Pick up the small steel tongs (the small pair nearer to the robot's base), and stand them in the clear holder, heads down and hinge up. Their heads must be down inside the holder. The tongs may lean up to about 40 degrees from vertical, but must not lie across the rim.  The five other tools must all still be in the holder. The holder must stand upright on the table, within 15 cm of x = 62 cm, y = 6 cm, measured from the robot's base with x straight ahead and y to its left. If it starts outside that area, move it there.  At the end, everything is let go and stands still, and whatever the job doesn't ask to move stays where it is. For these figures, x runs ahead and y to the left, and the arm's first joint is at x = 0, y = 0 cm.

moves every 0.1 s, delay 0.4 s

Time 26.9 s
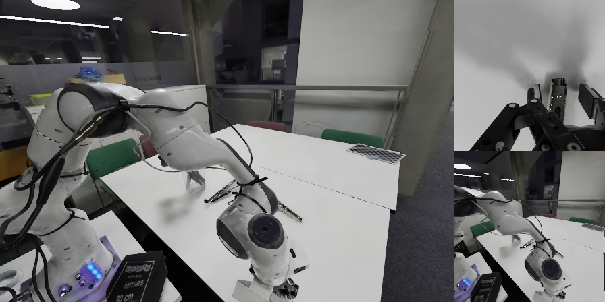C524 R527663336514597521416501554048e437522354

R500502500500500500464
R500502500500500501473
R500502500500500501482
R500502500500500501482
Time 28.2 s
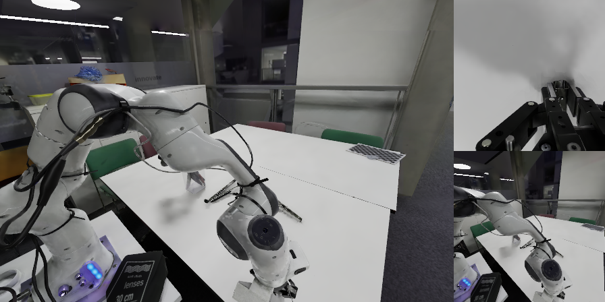C524 R527663335515597521416501554018e437522354

R498502500
R498502500
R498502500
R498502500
R498500500
R498498500
R497483503
R496469505500501503490
R490450517498503507490
R485433529497506510490
R477425548496509515490
R468426562495512519490
R460433570494514523490
R456440571492515525490
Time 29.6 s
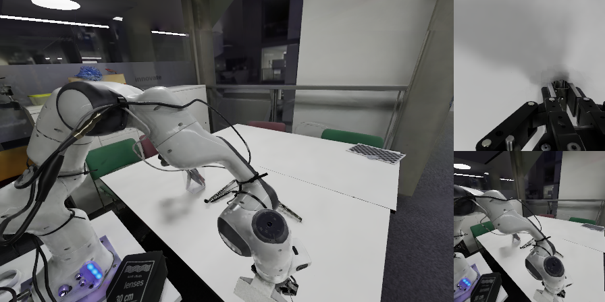C524 R527659336511597520416498555018e436520356

R456444569491516526490
R460445566491516526490
R463445564490517526490
R465445563490516526490
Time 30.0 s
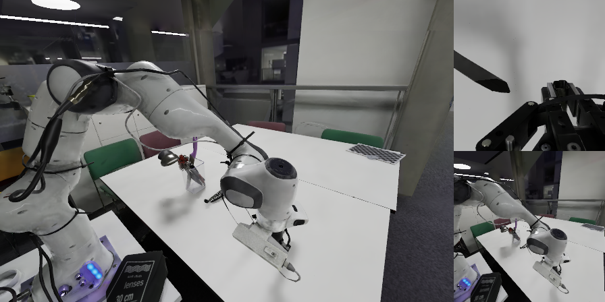C524 R521641355493599514424486563018e427512364

R467445563489516526490
R469447565489515526490
R471450566489515526490
R472452569489515527490
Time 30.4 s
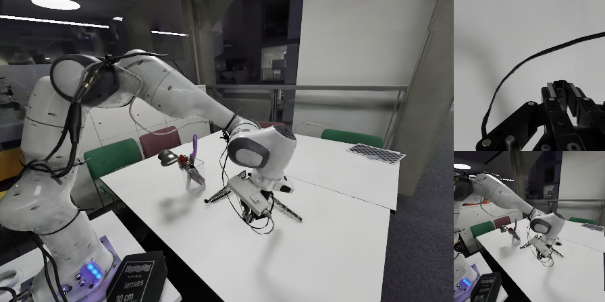C524 R509627377468594510440472575018e423510371

R473452571490515527490
R475451572490515527490
R476450572490515527490
R476449571490514526490
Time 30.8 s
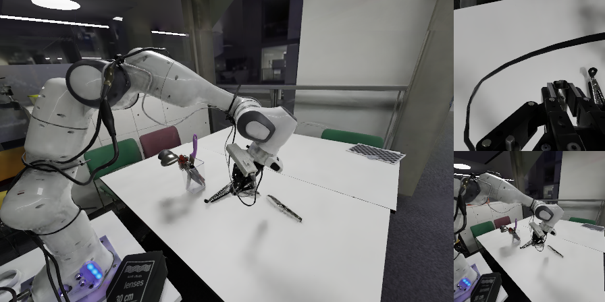C524 R499614395448585507457467584018e424512376

R476448571490514526490
R476447570490514526490
R476446569490513527490
R476446568490513527490
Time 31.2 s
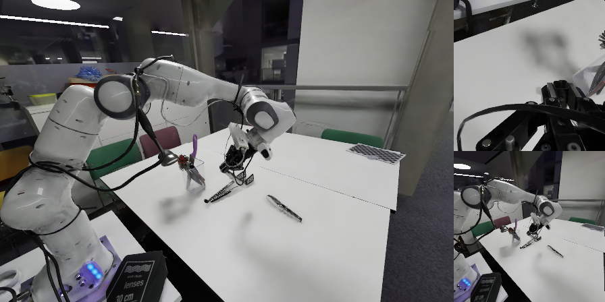C524 R487600420426566511484466593018e430522381

R475447567490513526490
R474447567490512526490
R468450565491511525490
R463453563491510523490
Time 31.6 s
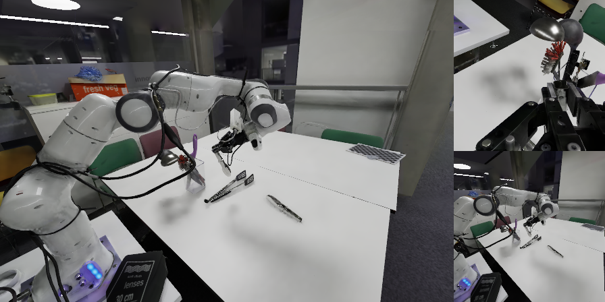C524 R478587443412545519507473596018e436532385

R457466555492508519490
R452477550493508515490
R451486538494506510490
R453489527495505506490
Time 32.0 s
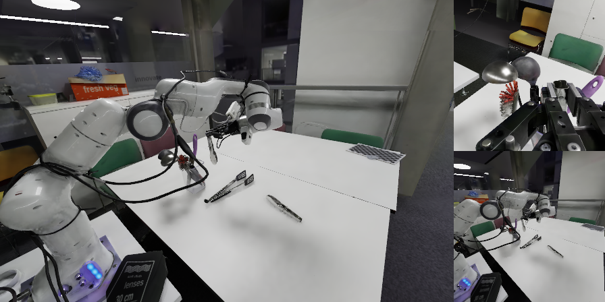C524 R471576461407525527524483596018e438537387

R464488515496504504490
R474487507497504502490
R484486502498504501490
R489486500498503501490
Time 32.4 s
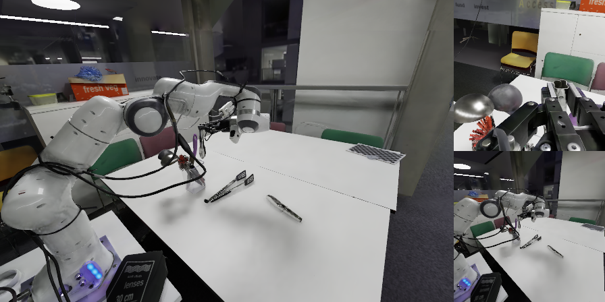C524 R458572478406510531531493595018e434534391

R491487500
R492487501
R493488501
R493487501
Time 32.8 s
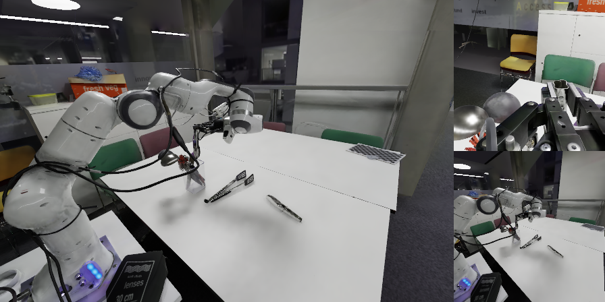C524 R453572481406509532532496595018e430529392

R493488501
R494491501
R496496501
R498500501
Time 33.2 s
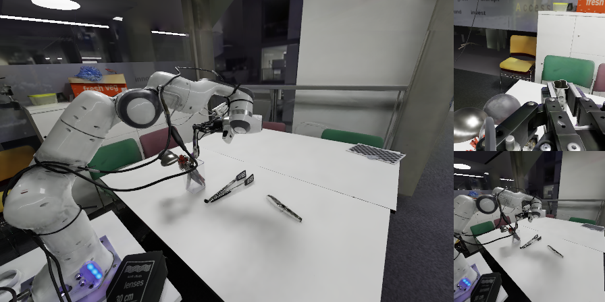C524 R452572480406509533533496594018e429528391

R500503501
R501503501
R502503500
R502502500
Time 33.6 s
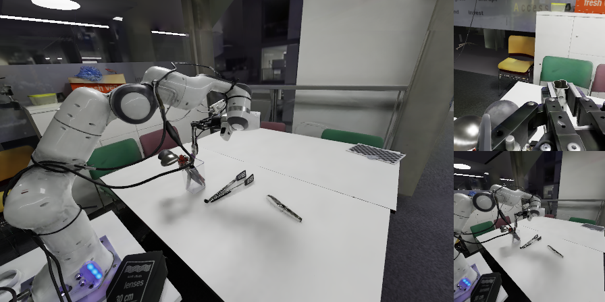C524 R450568481406509534534496594018e427525390

R502501501
R502501501
hold
hold
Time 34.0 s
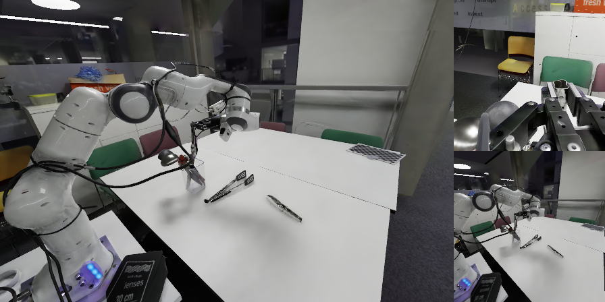C524 R450569481407509534534497594018e427524390

hold
hold
hold
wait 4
R499499499
